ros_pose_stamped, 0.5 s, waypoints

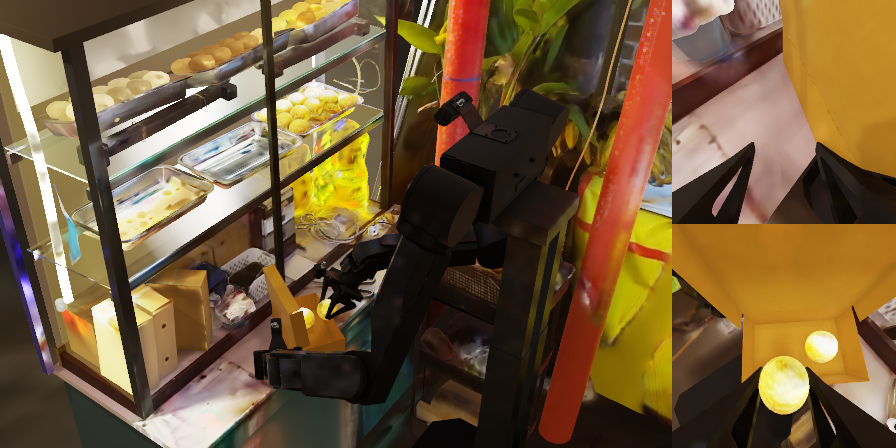R 359 75 68, 35 50 -79, 81 -58 -1, 48. L 396 224 -13, 53 -56 -64, -73 -69 1, 69. Camera -543 1277 1355, 49 -67 -56, -81 -59 0
right_pose: {position: {x: 0.3594, y: 0.0746, z: 0.0684}, orientation: {x: -0.842, y: -0.433, z: -0.285, w: 0.151}}
right_gripper: {position: 0.0479}
left_pose: {position: {x: 0.3962, y: 0.2244, z: -0.0130}, orientation: {x: 0.833, y: -0.357, z: 0.388, w: 0.170}}
left_gripper: {position: 0.0693}

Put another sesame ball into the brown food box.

right_pose: {position: {x: 0.3833, y: 0.1108, z: 0.0198}, orientation: {x: -0.841, y: -0.463, z: -0.244, w: 0.137}}
right_gripper: {position: 0.0458}
left_pose: {position: {x: 0.3961, y: 0.2248, z: -0.0131}, orientation: {x: 0.835, y: -0.353, z: 0.387, w: 0.168}}
left_gripper: {position: 0.0700}
